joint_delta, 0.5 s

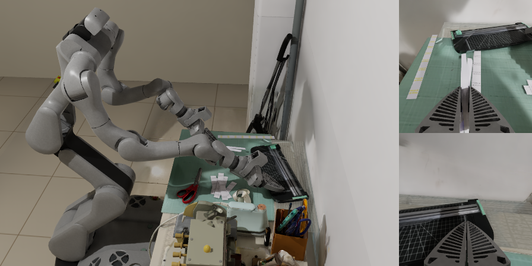R joints -28 -4 -14 -73 12 -38 -7, 761 -131 31, 81 10 -58, 13 -99 0, 0. L joints 65 5 15 -132 -41 68 50, 483 127 41, 67 2 -74, 4 -100 0, 15. Camera 571 -1553 1266, -9 82 -56, 99 10 0

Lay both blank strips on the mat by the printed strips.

R502500501501501493501500 L511496501504532491474493
